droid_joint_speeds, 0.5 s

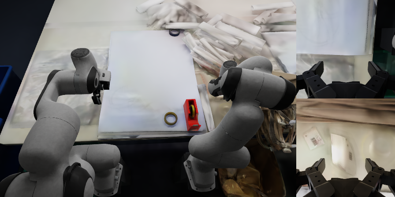R joints -17 13 -10 -140 -29 158 44, 450 -524 75, 1 -26 -97, -100 -3 0, 78. L joints 0 -40 -1 -153 0 113 45, 334 278 301, 0 2 -100, -100 2 0, 85. Camera -148 31 1096, 49 -2 -87, -5 -100 -1

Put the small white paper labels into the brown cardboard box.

[-0.01, 0.13, -0.02, 0.05, -0.01, 0.08, 0.01, 0.09, 0.00, 0.00, 0.00, 0.00, 0.00, 0.00, 0.00, 0.00]
